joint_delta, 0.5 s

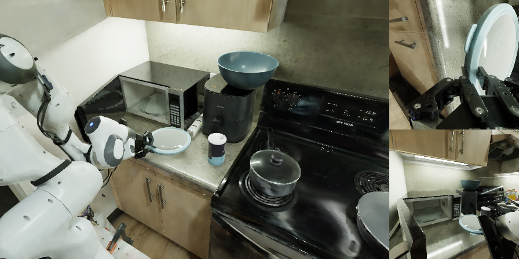R joints -84 -27 114 -163 15 205 127, 478 118 102, 65 -13 -75, 73 -15 66, 22. Camera -117 -436 771, 71 39 -58, 48 -88 0

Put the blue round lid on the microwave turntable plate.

R451510546542396532480478
